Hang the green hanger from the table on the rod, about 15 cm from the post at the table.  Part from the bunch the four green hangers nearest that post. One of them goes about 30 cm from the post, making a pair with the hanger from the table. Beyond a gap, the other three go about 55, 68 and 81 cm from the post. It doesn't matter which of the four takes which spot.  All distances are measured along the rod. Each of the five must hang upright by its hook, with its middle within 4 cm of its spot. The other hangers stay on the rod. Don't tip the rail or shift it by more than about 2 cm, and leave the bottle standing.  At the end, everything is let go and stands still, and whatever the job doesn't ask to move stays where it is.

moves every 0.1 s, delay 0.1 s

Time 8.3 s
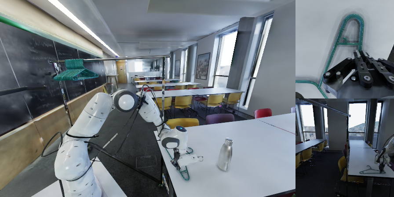C516 R556680396502600501405502469008e469536378

R481426509499502494492
R470423513499503492492
R459426519499504488492
R454431523500505485492
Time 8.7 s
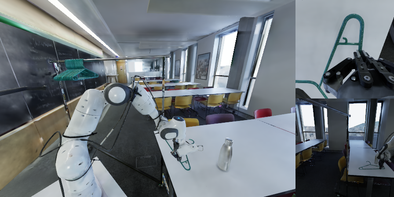C516 R556660401511599501405511470008e458526375

R452436525500506483492
R450439525501506482492
R452440525502506482492
R453440525503506482492
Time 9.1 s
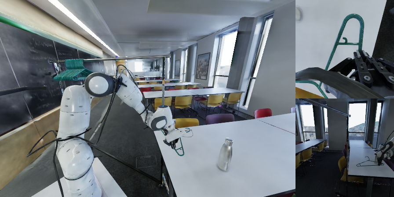C516 R546641410530595499408529474008e442515368

R454439525504506482492
R456439525505506482492
R458439525505506482492
R460439523503507482492
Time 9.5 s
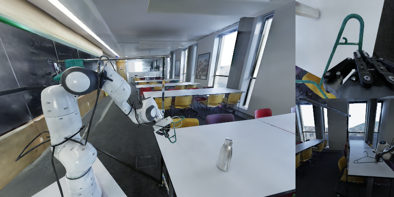C516 R536624420548588500414547479008e431509356

R462438524502507481492
R464438525502507480492
R466438525502507480492
R469439524502507480492
